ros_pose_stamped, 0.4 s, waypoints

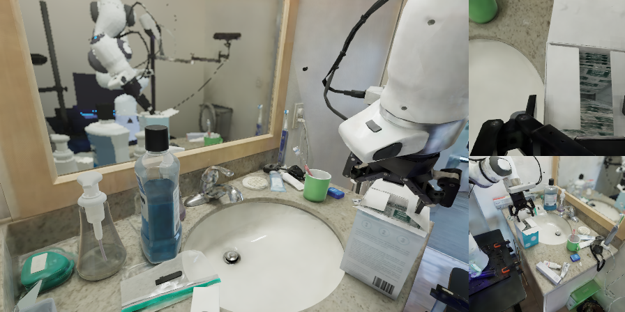R 343 3 169, 9 -53 -84, -99 -14 -2, 88. Camera 285 466 366, 66 -67 -34, -70 -71 6
pose: {position: {x: 0.3427, y: 0.0028, z: 0.1687}, orientation: {x: 0.724, y: -0.632, z: 0.216, w: 0.176}}
gripper: {position: 0.0880}

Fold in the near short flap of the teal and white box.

pose: {position: {x: 0.3511, y: 0.0026, z: 0.1610}, orientation: {x: 0.717, y: -0.640, z: 0.217, w: 0.172}}
